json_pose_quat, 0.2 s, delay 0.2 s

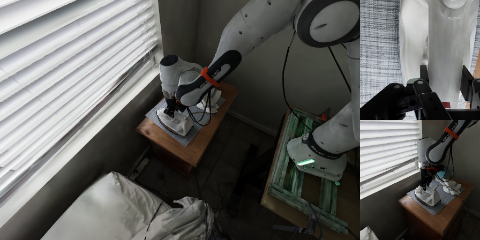R 631 107 112, -4 2 -100, 5 100 2, 35. Camera 367 494 818, 26 -45 -86, -86 -51 0
{"arm": {"position": [0.631, 0.107, 0.112], "rotation": [0.018, -0.023, -1.000, -0.009], "gripper": 0.035}}

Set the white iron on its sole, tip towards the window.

{"arm": {"position": [0.645, 0.103, 0.109], "rotation": [0.003, -0.014, -1.000, -0.001], "gripper": 0.000}}
